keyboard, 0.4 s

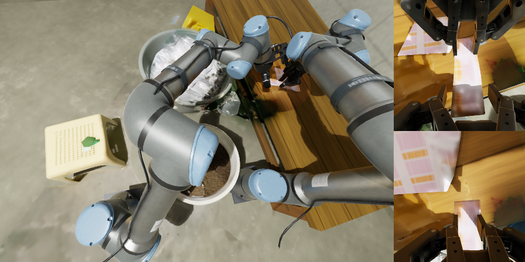R 476 570 471, -13 99 1, -6 0 -100, 29. L 399 566 474, 59 81 -3, -6 0 -100, 62. Camera 972, 7 94 33, 100 -8 0

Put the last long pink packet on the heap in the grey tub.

R> x29 L> x4
